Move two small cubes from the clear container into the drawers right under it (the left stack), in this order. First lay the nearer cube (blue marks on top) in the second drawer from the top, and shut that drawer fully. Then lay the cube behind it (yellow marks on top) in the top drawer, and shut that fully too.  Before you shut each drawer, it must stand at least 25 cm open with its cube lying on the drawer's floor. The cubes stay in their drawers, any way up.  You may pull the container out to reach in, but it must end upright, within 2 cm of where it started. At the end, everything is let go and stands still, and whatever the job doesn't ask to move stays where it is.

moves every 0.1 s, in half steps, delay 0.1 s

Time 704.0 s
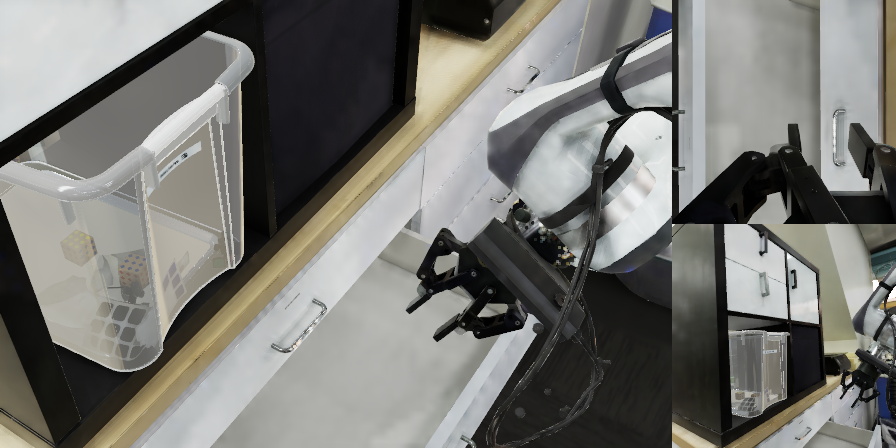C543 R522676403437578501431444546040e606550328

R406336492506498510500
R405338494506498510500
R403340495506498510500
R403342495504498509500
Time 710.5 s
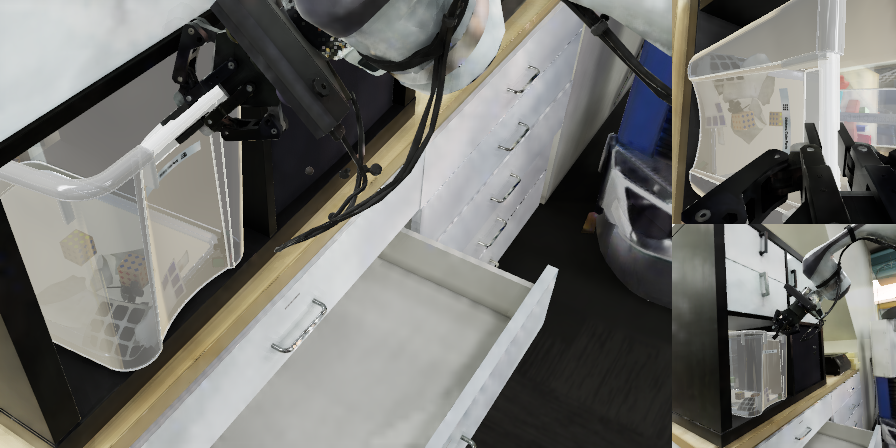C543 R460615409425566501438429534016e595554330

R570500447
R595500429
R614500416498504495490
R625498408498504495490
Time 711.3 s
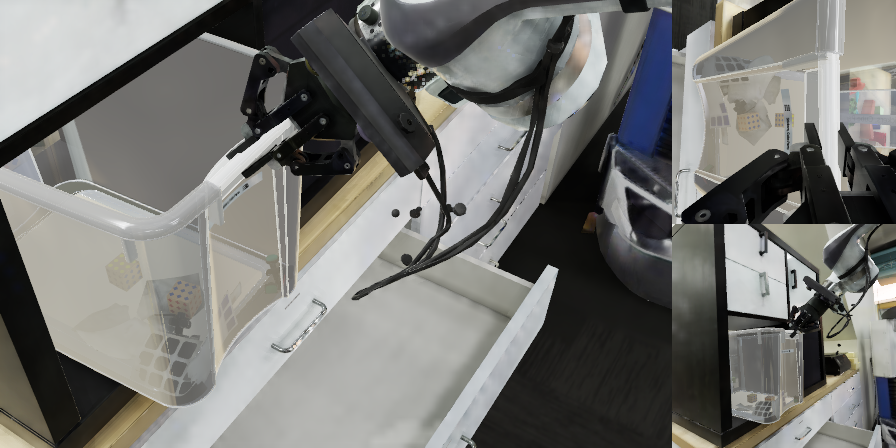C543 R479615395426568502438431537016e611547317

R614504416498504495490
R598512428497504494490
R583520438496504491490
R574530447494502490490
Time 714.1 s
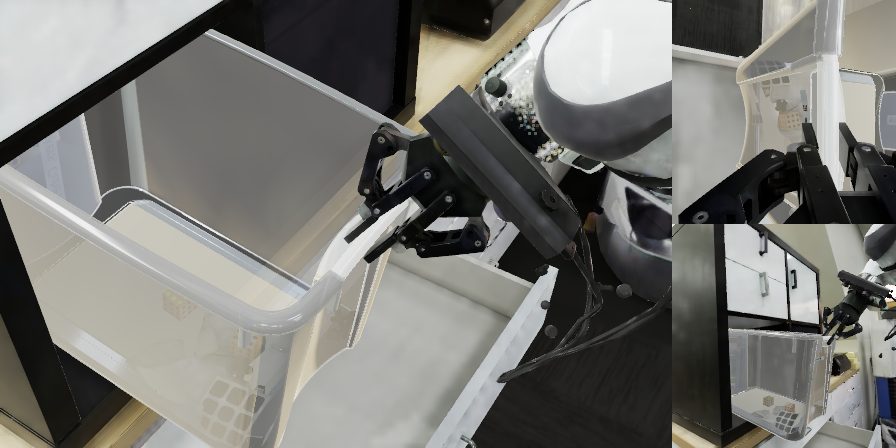C543 R504623376434575500431440541020e630545299

R493500505500504500511
R493494510
R496490512504502505505
R499492511503502504500
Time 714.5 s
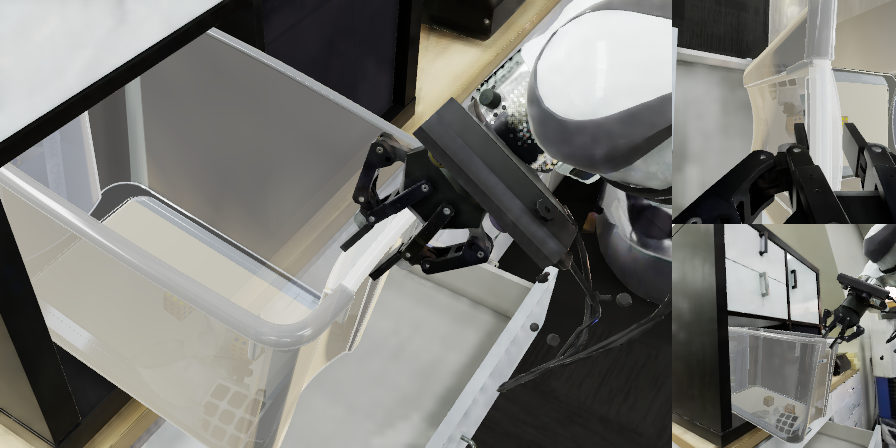C543 R504626375436577499430442543031e629545299

R502496508504502502505
R506500506
R509500505502502501500
R509498505
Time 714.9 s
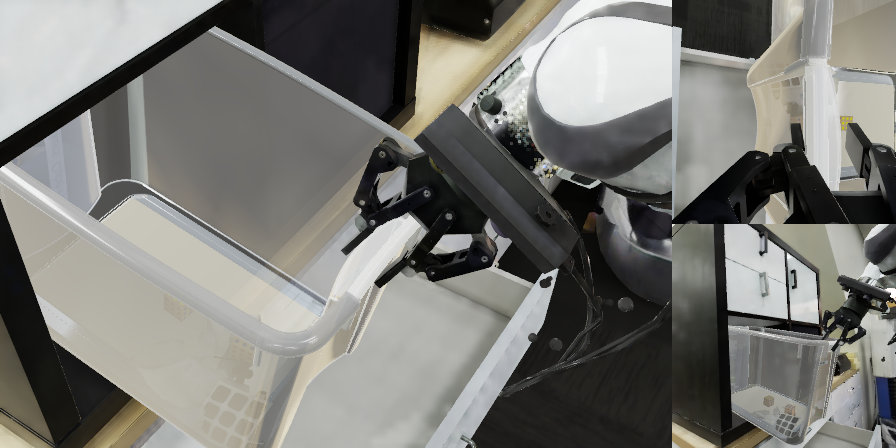C543 R505627375437577498430443543036e629545300

R509494505502502501507
R508492502502502501507
R508488502502502501511
R509486500502502501506
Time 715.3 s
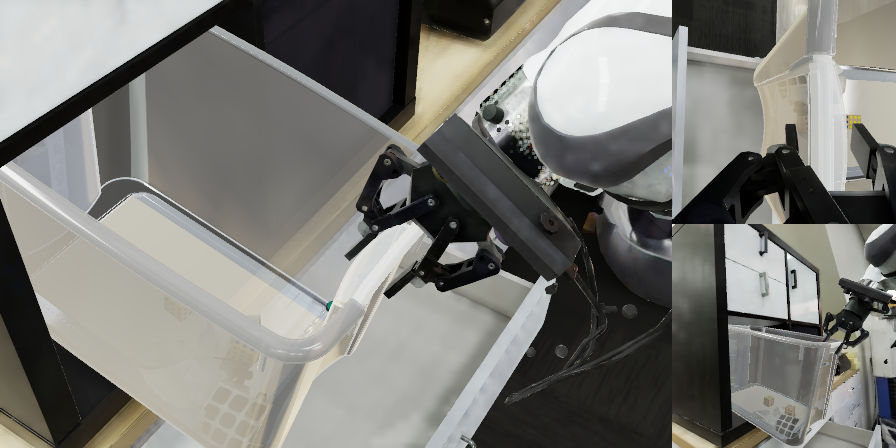C543 R506630374438578498429445544044e629545300

R507484499504500502512
R507482499504500502507
R507480499503500504516
R507480499501500503511
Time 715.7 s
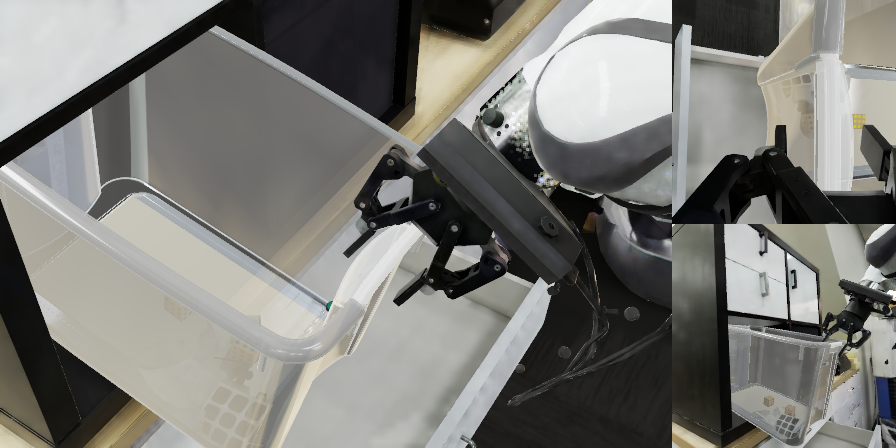C543 R507630374439579498429446544058e629545299

R523460499503500504508
R538440500
R551404503507488499500
R560378503513476498500
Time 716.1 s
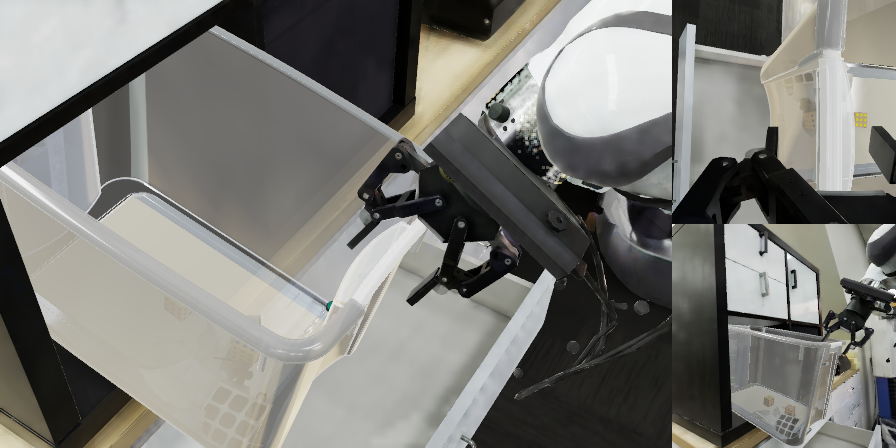C543 R509629374440580497427447543067e631545298

R536378506520454493482
R507392508526438489482
R477414513530424487485
R458434518532416483495
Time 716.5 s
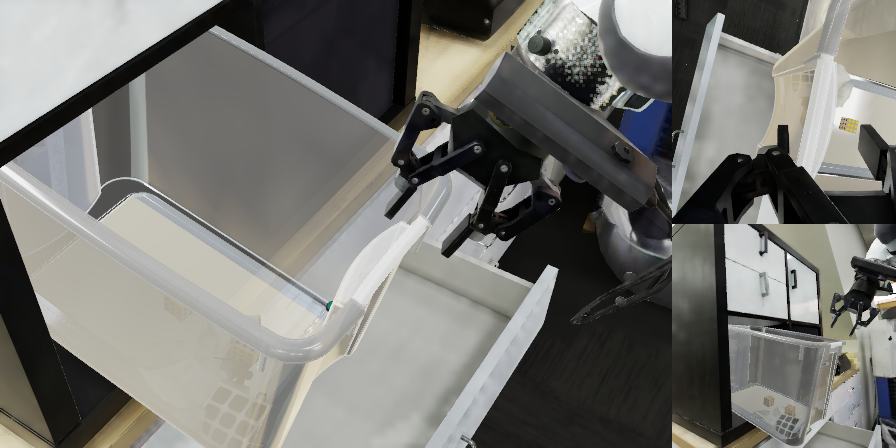C543 R516615373447584492417449522051e634546295

R444446524530412482500
R435452528530410482500
R429460530530410482500
R428464532530410482500
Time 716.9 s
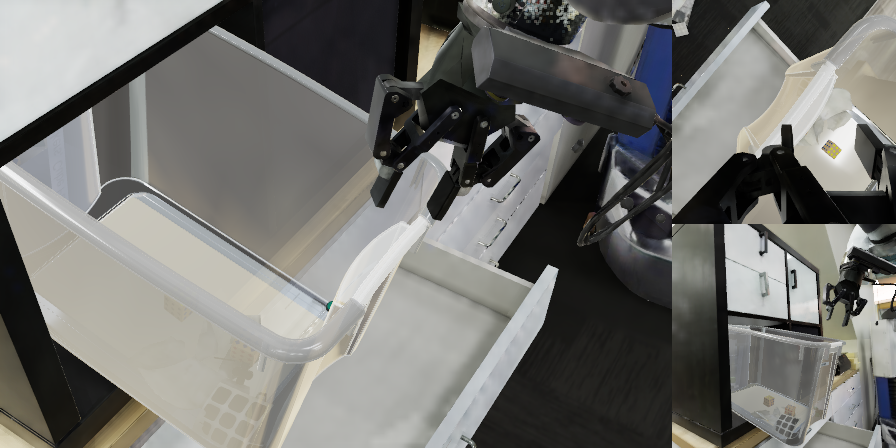C543 R513609374463592487411461479049e627545302

R424484536531408480500
R420500539531408480500
R413548546527414483500
R411588552525422484500
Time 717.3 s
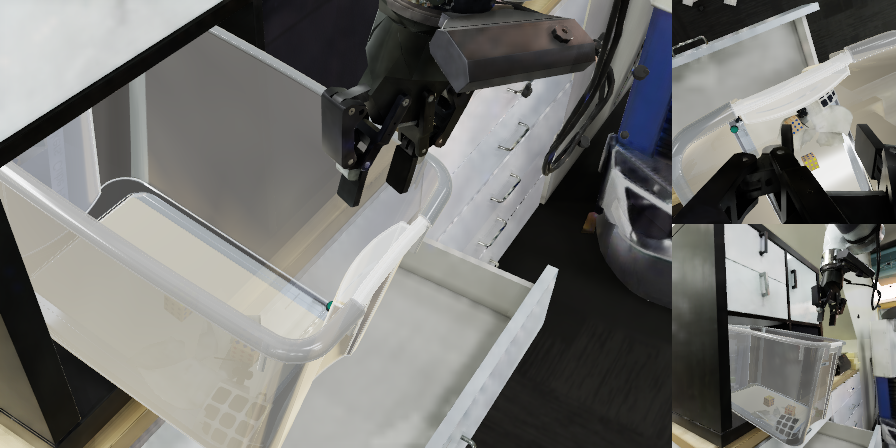C543 R506610378480597490425478438049e615546313

R410620556520432488500
R407634559518440492500
R404638555515454497500
R404636551512466502500
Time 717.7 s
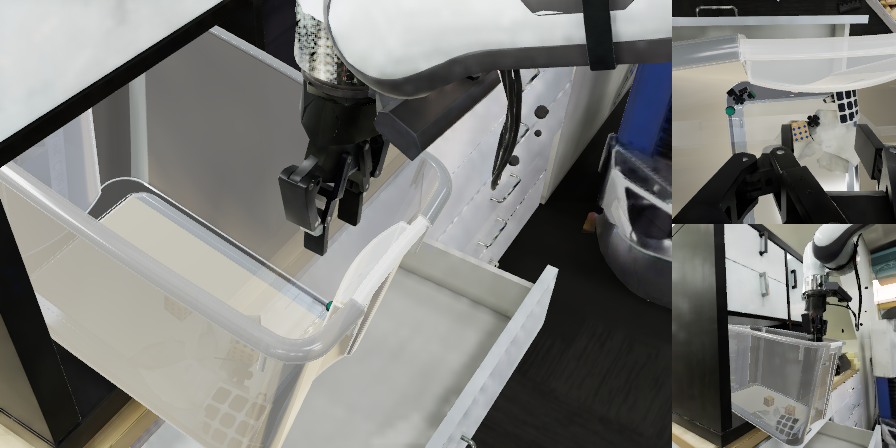C543 R497631385493600494445491417049e602550323

R405632544509476505500
R409626542505484507500
R417602535505488507500
R426578532505490507500
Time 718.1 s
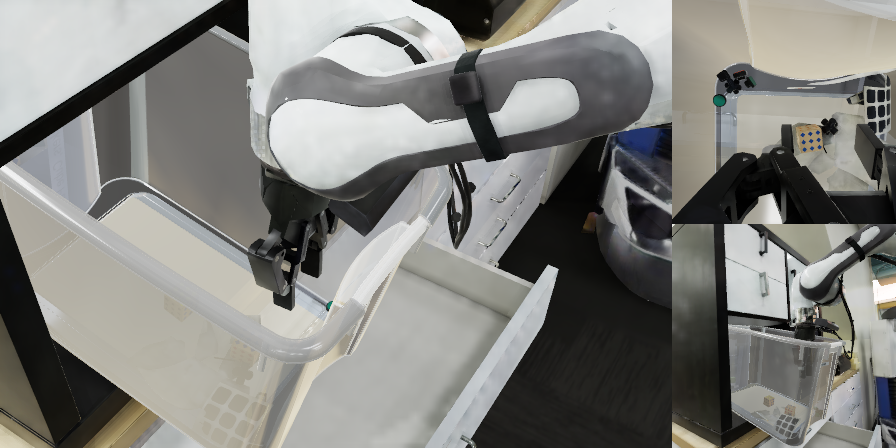C543 R489654390496600496452494412049e590557331

R439536524507490508500
R450504516506490510500
R459482512506490510500
R466474509506492510500
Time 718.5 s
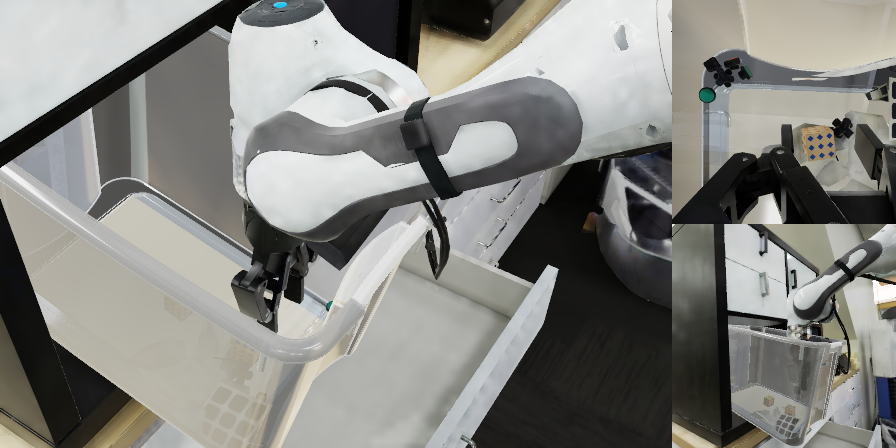C543 R484665393496600495453494412049e585562336

R468474508507492508500
R472478505505492507500
R478482504503492506500
R485490503503496504500
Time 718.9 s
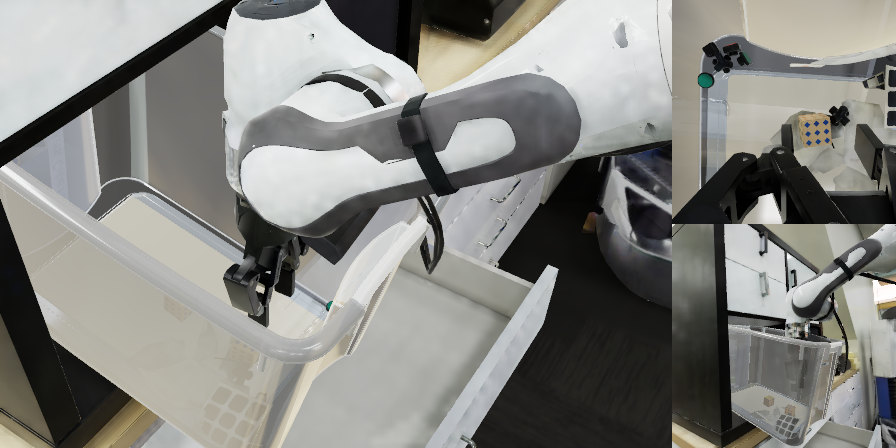C543 R482662394494600497455494411049e584562335

R494496503
hold
hold
hold
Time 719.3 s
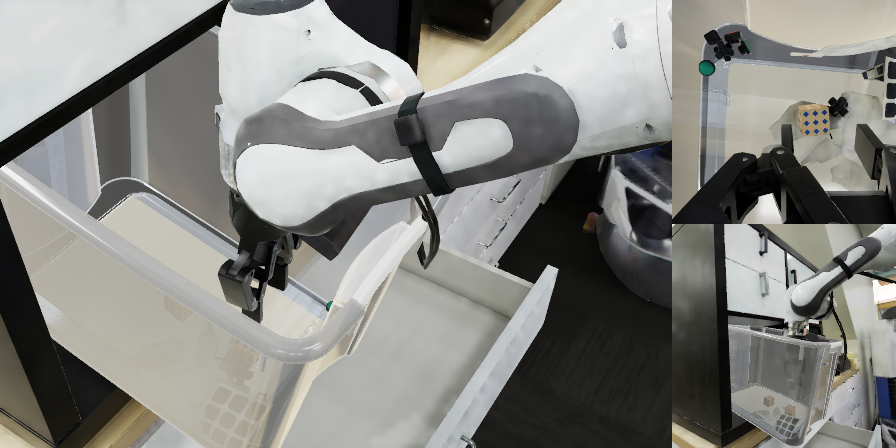C543 R481661394493600498457495410049e584562335

R499502497
R497502496
R497502496
hold
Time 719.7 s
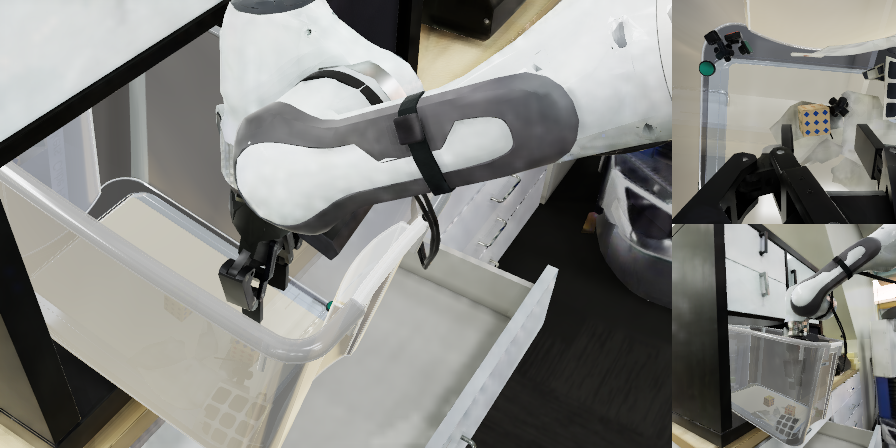C543 R481661394493600498456495410049e584562335

hold
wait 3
R480522507498496499500
R463540514497492496500
R449554518497490494500
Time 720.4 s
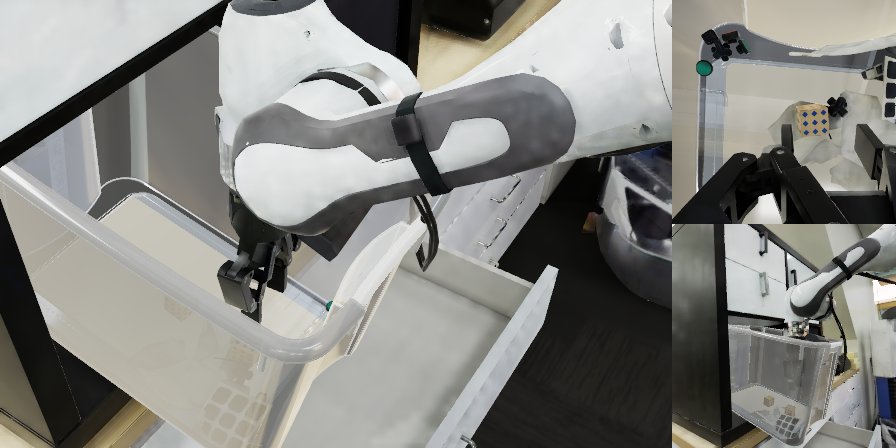C543 R480662394492600497457494410049e583563336

R455550516497492494500
R471550512497494494500
R486542508498494495500
R498534504498496495500
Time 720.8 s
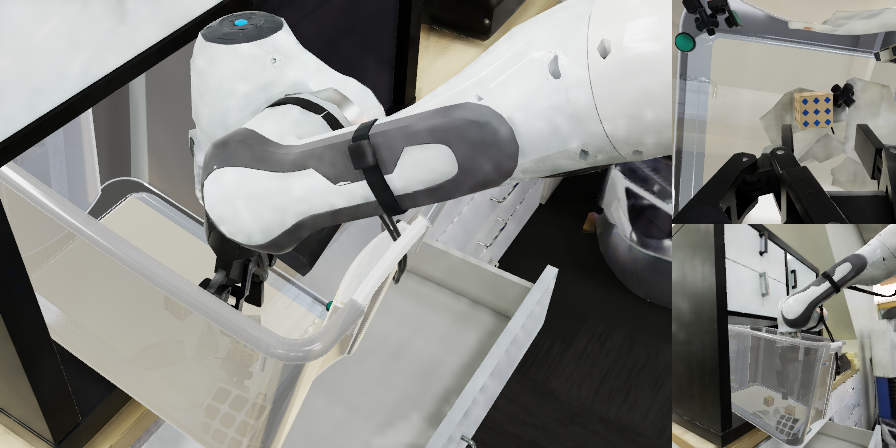C543 R473671396493600496460494408049e577570339

R501528503498496495500
R502522501
R501518503
R501516503
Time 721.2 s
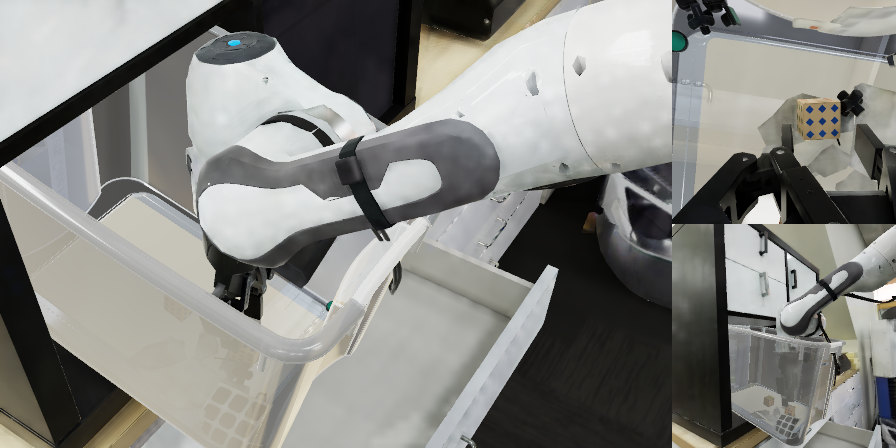C543 R473676396495600494462493408049e575573341

R499516502
R499518502501498498500
R499514502
R498510504
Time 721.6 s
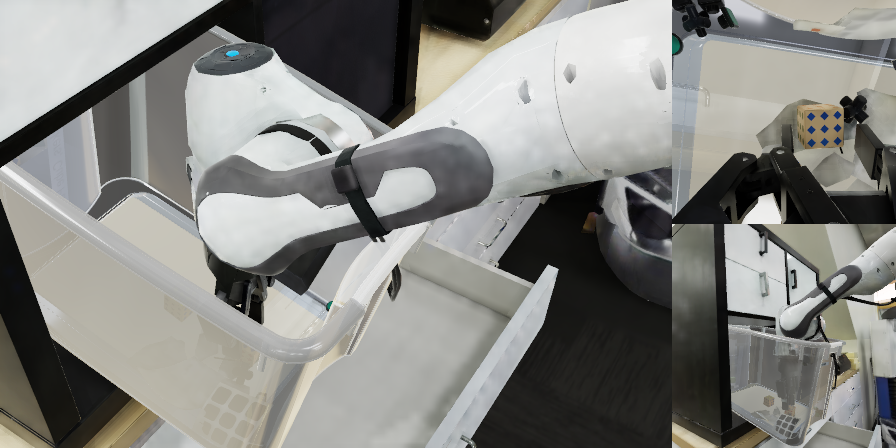C543 R473678395496600494462493408049e574574341

R498504504
R498500504
R498498504
R500498504
R500498504
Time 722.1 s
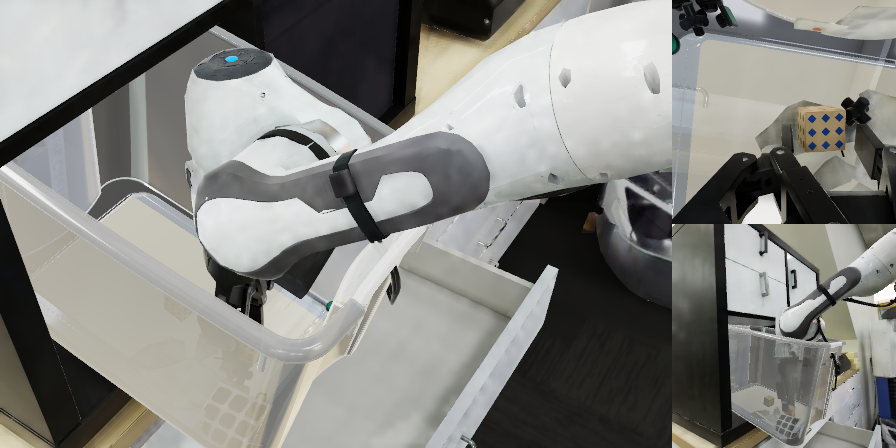C543 R473679396496600494462493408049e573574341

hold
hold
hold
hold
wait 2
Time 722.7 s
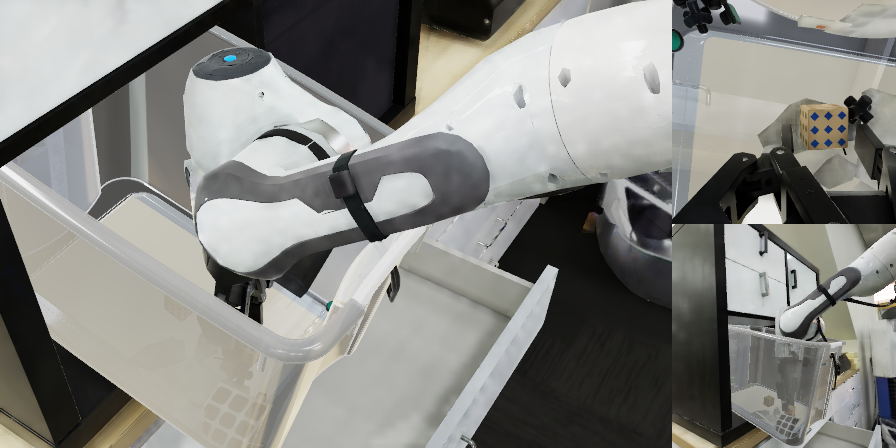C543 R473679396496600495463494407049e573575341

hold
hold
hold
R503500499500500500460
R503500499500500500460
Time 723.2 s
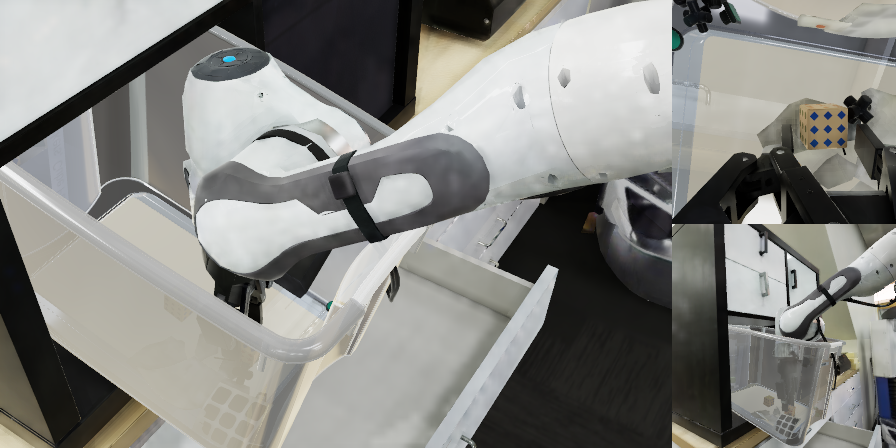C543 R473679396496600495463494407047e573575341

R503502499500500500460
R501502498500500500465
R503476499500500500471
R504448502502500501471
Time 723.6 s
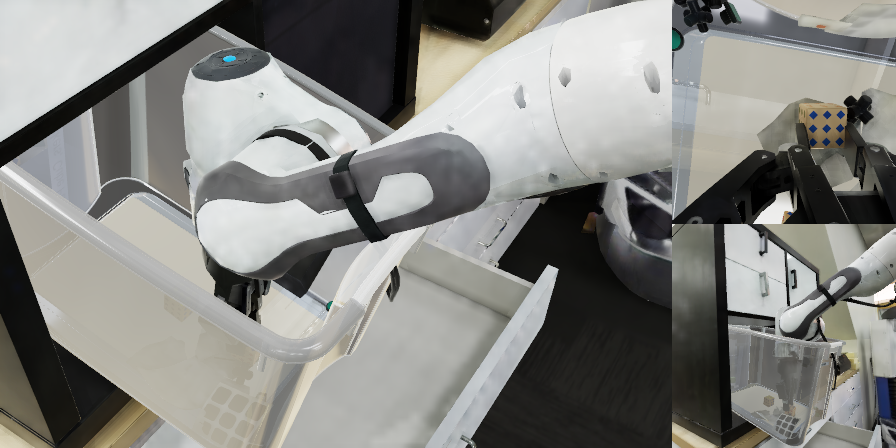C543 R473679396496600495463494407029e574574341

R522398496503500504471
R546354486504500505490
R575322470504500505490
R600308454
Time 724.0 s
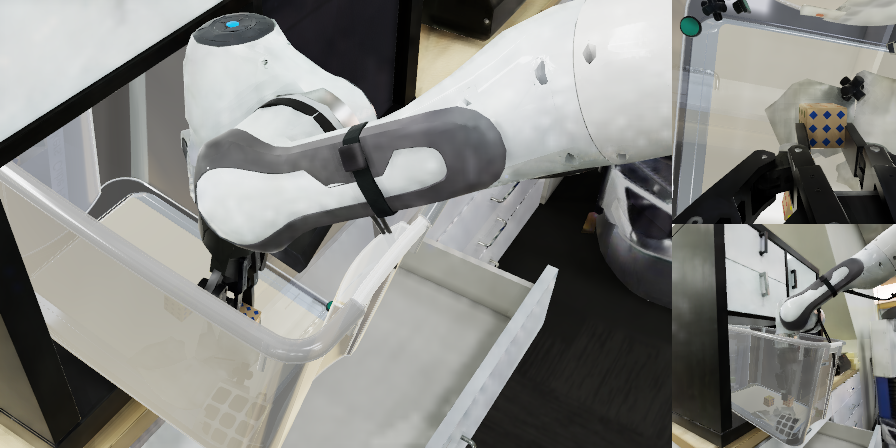C543 R473668398493600497463495407029e577570339

R617310440
R623318432
R623326432
R621332432
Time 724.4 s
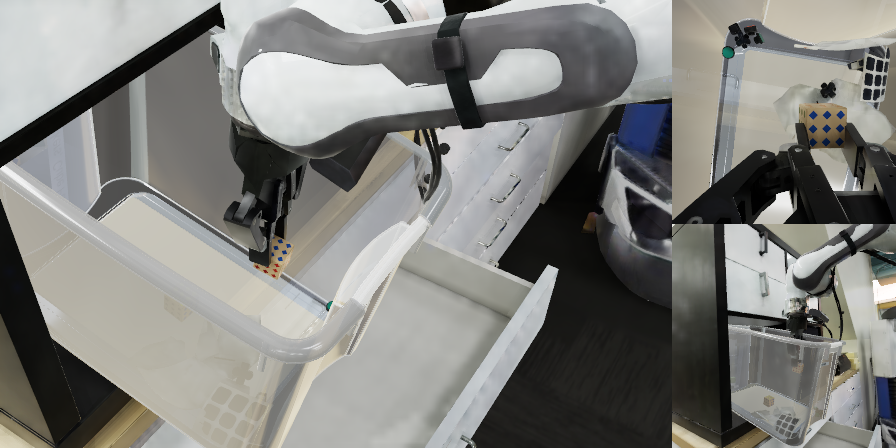C543 R484639394492600500463497407029e590557331

R623340449493502501490
R628346465491504504490
R637382515487514507490
R640416560484522509490
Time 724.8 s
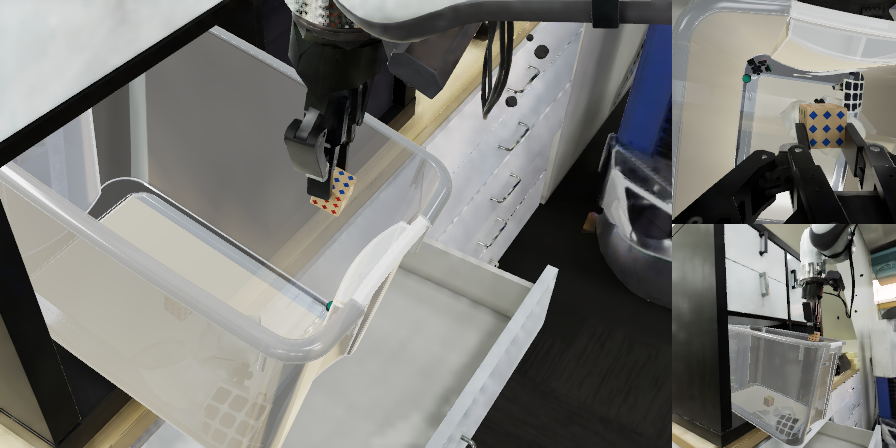C543 R500613390493600501460498408029e603549322

R639460600478528511490
R629490622477532513490
R617504632477532513490
R606504632477532513490
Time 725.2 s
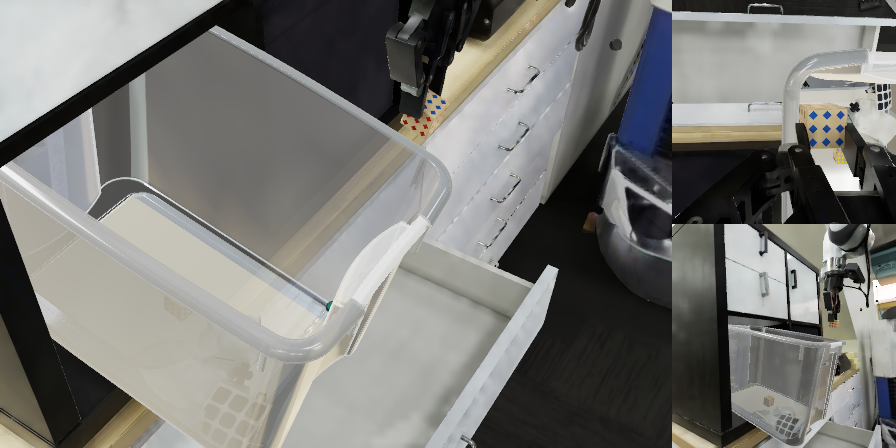C543 R521605407489599497445491417029e610548322

R592512636476532514490
R583520641478534515490
R564560635478536515490
R544596624478536515490
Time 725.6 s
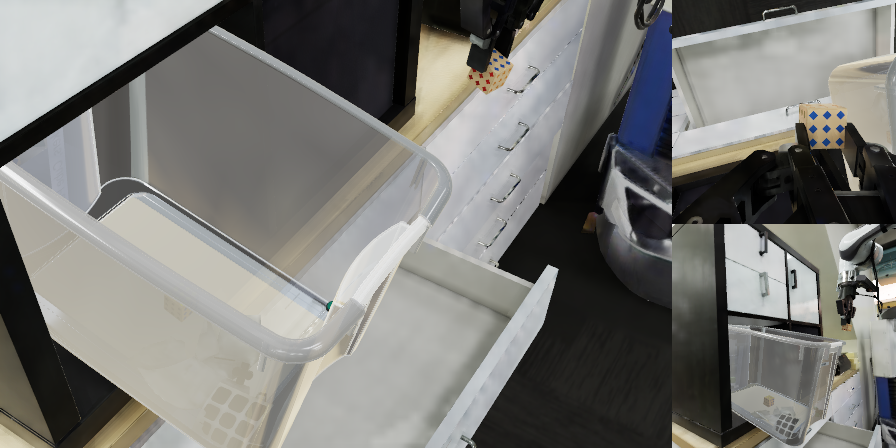C543 R539609429483598492430482431029e610550331

R512636595481532515490
R485660578483530514490
R469674558486528513490
R465680544489530512490
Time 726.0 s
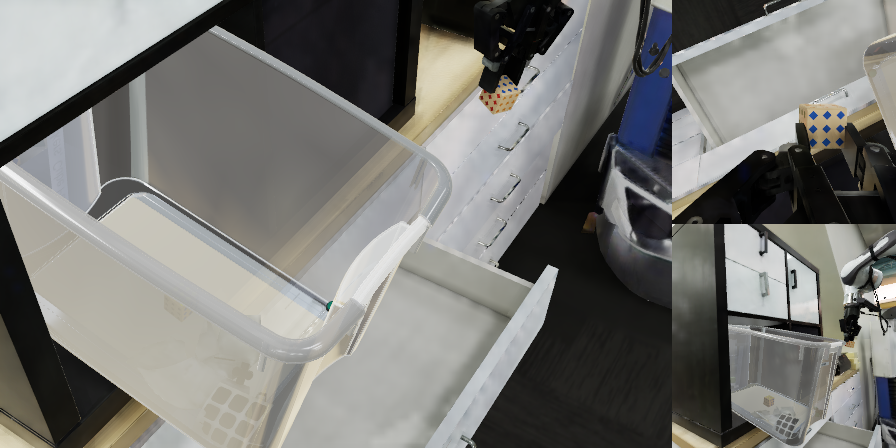C543 R544629444477596486420473446029e606556343

R467678539489530512490
R471676537489532512490
R473674538489532512490
R474676540489534512490
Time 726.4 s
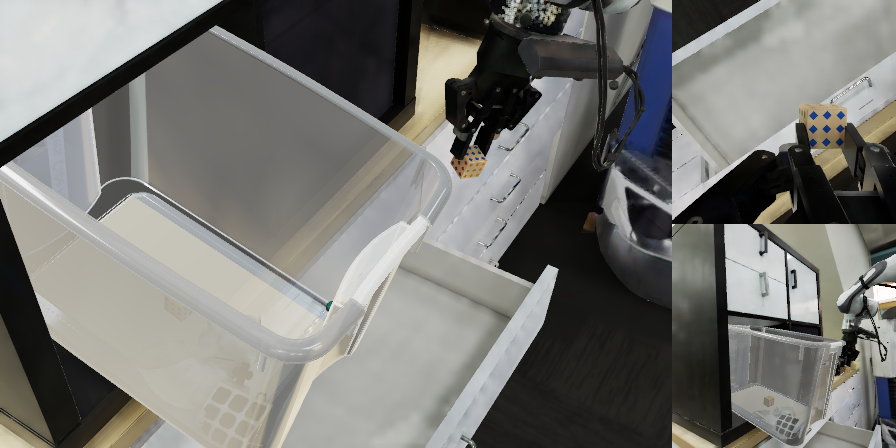C543 R540658450472595484415468458029e600564352

R474676540490534510490
R472678544490532510490
R472676544492530511490
R470676547492530511490
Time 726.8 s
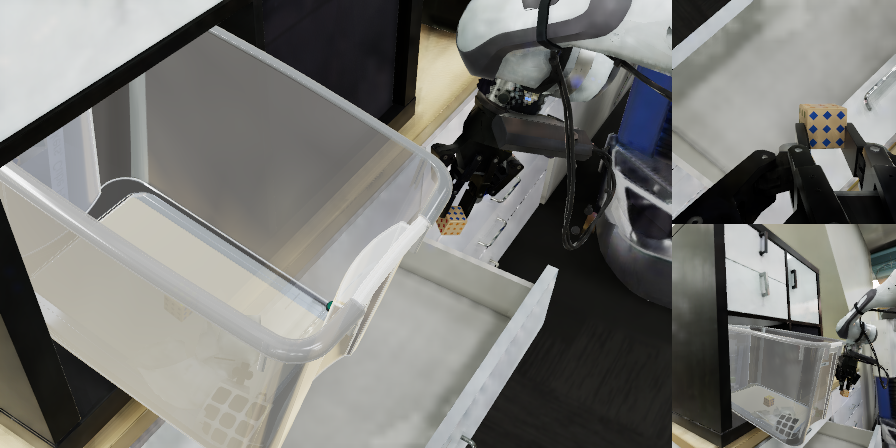C543 R538687455467593483411463473029e595576362

R473678547494528511490
R473680545494524511490
R475684539495522509490
R476686535497518510490
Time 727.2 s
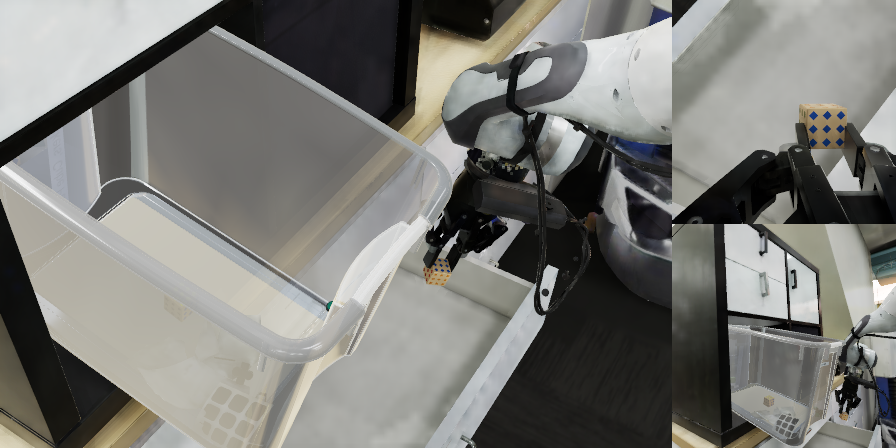C543 R536715458462591483410460485029e592592372

R480682532498516508490
R482678529501512507490
R482650529502510508490
R482624529503508506490
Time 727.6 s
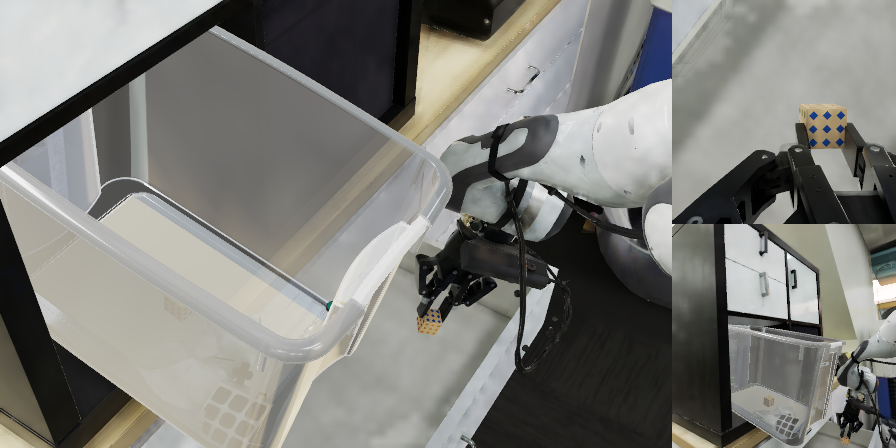C543 R536743458461590483409459492029e591613378

R482592529503506506490
R482570529505504507490
R481540526505504507490
R482518524504504505490
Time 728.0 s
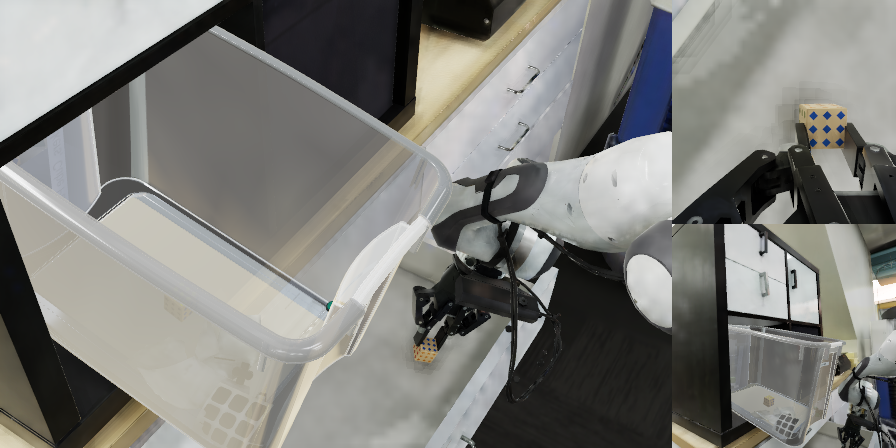C543 R536759459460590483409458493029e591628380

R484502521504504505490
R486494517503504504490
R488494514
R490496510
